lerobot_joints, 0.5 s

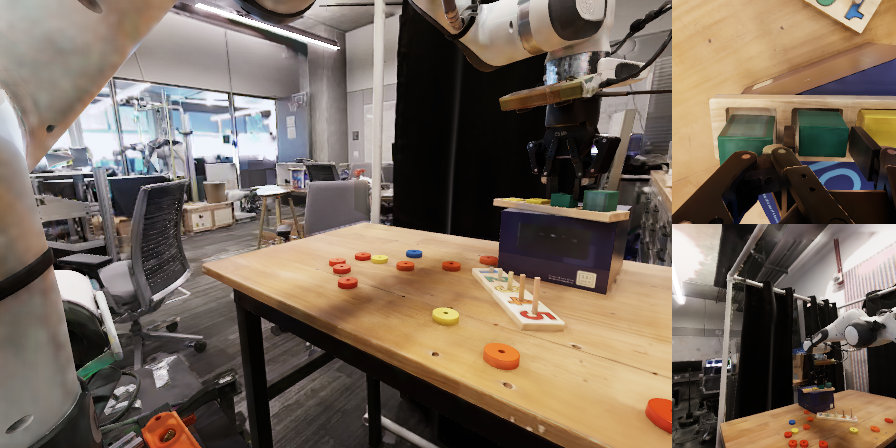R joints -1 41 -12 -65 6 105 6, 738 -121 157, -1 -2 -100, 30 95 -2, 41. Camera 65 -305 231, 63 75 -20, 76 -65 -3
{"j1.pos": -1.3, "j2.pos": 40.6, "j3.pos": -11.9, "j4.pos": -64.7, "j5.pos": 6.3, "j6.pos": 105.3, "j7.pos": 5.6, "grip.pos": 49}

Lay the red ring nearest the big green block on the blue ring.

{"j1.pos": 0.7, "j2.pos": 36.5, "j3.pos": -12.2, "j4.pos": -64.8, "j5.pos": 5.6, "j6.pos": 101.2, "j7.pos": 8.9, "grip.pos": 49}
